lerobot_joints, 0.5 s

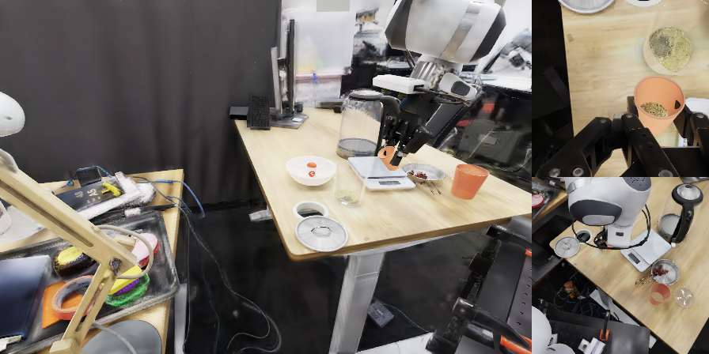R joints 69 35 -83 -144 71 125 56, 442 -80 143, 14 27 -95, 83 -56 -3, 38. Camera 216 540 411, 65 -59 -48, -67 -74 -1
{"j1.pos": 68.7, "j2.pos": 34.7, "j3.pos": -83.1, "j4.pos": -144.2, "j5.pos": 71.4, "j6.pos": 125.0, "j7.pos": 56.4, "grip.pos": 43}

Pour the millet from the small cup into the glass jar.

{"j1.pos": 71.8, "j2.pos": 40.9, "j3.pos": -83.6, "j4.pos": -142.3, "j5.pos": 71.1, "j6.pos": 126.4, "j7.pos": 69.1, "grip.pos": 0}
